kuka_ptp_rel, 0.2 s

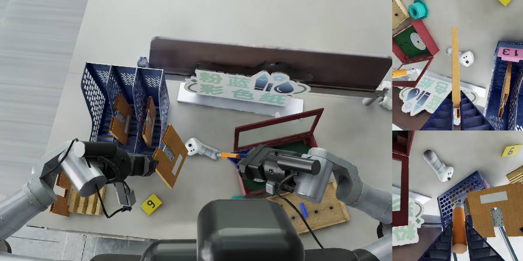R joints -31 -65 28 -139 -64 59 117, 334 -59 247, 31 57 -76, -69 69 23, 18. L joints -23 91 -14 -134 99 55 -129, 316 169 271, 18 -49 -85, 22 87 -44, 10. Camera 71 49 1255, 33 0 -94, -2 -100 0

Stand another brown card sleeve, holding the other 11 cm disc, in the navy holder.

R: PTP_REL {A1 -7.42, A2 0.56, A3 3.38, A4 5.54, A5 -4.07, A6 12.89, A7 -0.71}
R: GRIP(0.0)
L: PTP_REL {A1 -6.97, A2 4.70, A3 -1.67, A4 -3.43, A5 -6.68, A6 10.71, A7 -11.59}
L: GRIP(0.0)
